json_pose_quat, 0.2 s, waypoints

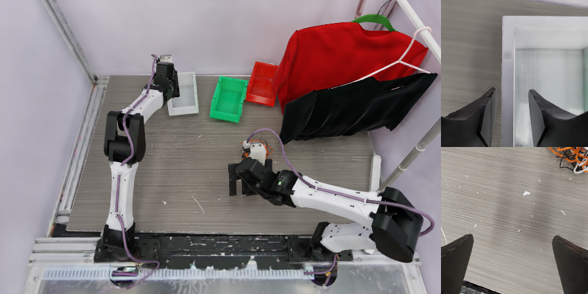R 196 -71 89, 60 28 -75, 21 -96 -18, 89. L 624 217 54, 78 9 -61, 11 -99 0, 35. Camera -165 2 961, 50 0 -87, 0 -100 -1
{"right": {"position": [0.196, -0.071, 0.089], "rotation": [0.123, -0.933, -0.071, -0.330], "gripper": 0.089}, "left": {"position": [0.624, 0.217, 0.054], "rotation": [0.026, -0.897, -0.051, -0.439], "gripper": 0.035}}

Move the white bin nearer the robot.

{"right": {"rotation": [0.122, -0.934, -0.071, -0.329]}, "left": {"position": [0.627, 0.219, 0.056], "rotation": [0.024, -0.894, -0.045, -0.444], "gripper": 0.034}}
